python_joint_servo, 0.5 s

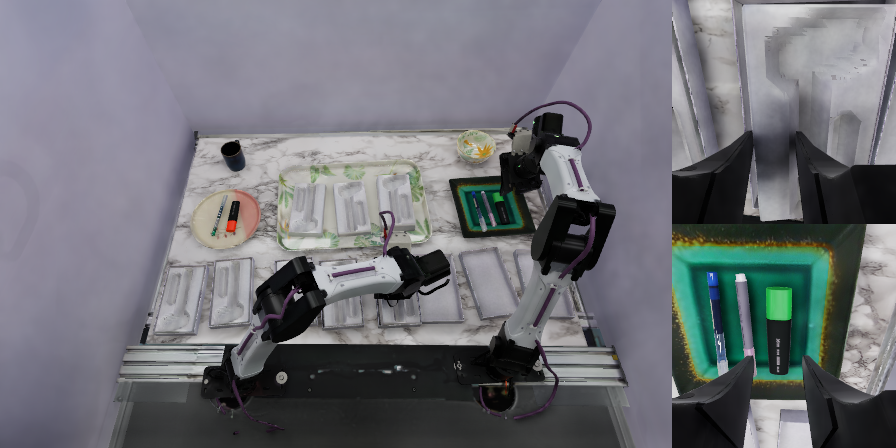R joints -16 119 103 -52 -7 -16, 446 -423 98, 40 1 -92, 2 -100 0, 39. L joints -69 120 92 -56 -28 -66, 197 -57 40, 47 8 -88, -1 -100 -10, 34. Camera -151 58 962, 51 1 -86, -4 -100 -3
right.servo_j([-0.286, 2.070, 1.803, -0.905, -0.122, -0.284])
right.gripper.move(0.039)
left.servo_j([-1.202, 2.093, 1.605, -0.975, -0.490, -1.145])
left.gripper.move(0.034)

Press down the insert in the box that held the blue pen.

left.servo_j([-1.181, 2.029, 1.536, -0.970, -0.452, -1.157])
left.gripper.move(0.036)
